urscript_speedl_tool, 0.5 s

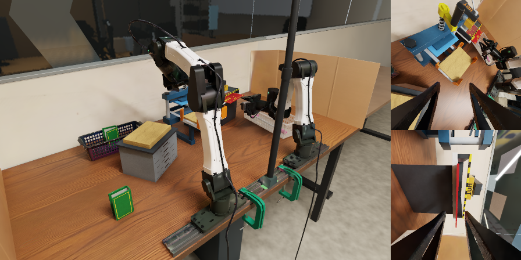R 256 494 1260, -74 3 67, -2 -100 2, 34. L -50 325 990, 34 71 62, 93 -35 -10, 53. Camera 646, 0 47 88, 100 1 0

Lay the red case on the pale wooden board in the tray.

speedl(in_tool([-0.006, -0.003, 0.006, 0.02, -0.04, 0.01]), a=5) # right
rq_move(162) # right
speedl(in_tool([0.000, 0.000, 0.000, 0.00, 0.00, 0.00]), a=5) # left
rq_move(108) # left
